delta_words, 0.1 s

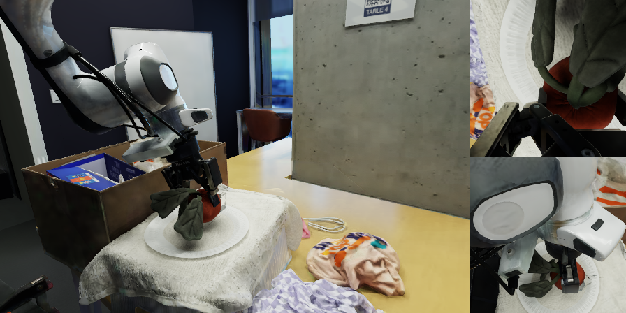R -82 272 579, 29 96 -4, -81 27 52, 67. Camera 481, -1 27 96, 100 4 0

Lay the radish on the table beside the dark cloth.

R left 5 up 34 near 7 tipnear 1 tipleft 1 close 40
